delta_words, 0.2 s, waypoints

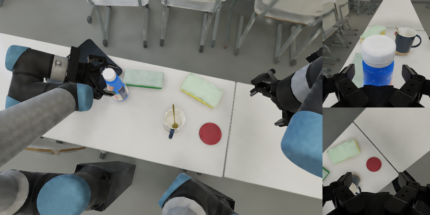R 268 484 123, 1 100 2, 58 1 -82, 85. L -155 660 261, 87 49 -4, -5 0 -100, 85. Camera 810, 1 97 25, 100 -1 0

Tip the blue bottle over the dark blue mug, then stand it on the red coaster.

R right 0 L right 0 close 40
